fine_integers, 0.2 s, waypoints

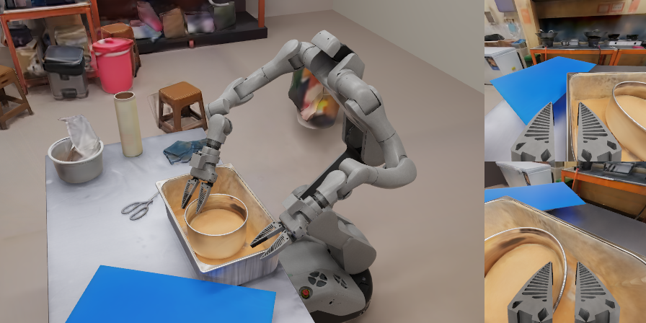R 626 147 115, 51 43 -75, 64 -77 0, 55. L 491 494 170, 86 10 -50, 10 -99 -2, 59. Camera 918 1476 1248, -29 -77 -56, -94 35 0
62632,14656,11467,-25675,-9244,-9728,5515,49082,49407,16966,-26589,-1239,-15384,5868

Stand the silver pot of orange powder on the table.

63341,15145,9393,-25692,-9223,-9728,5229,45948,48407,18733,-26318,-1199,-16131,5988
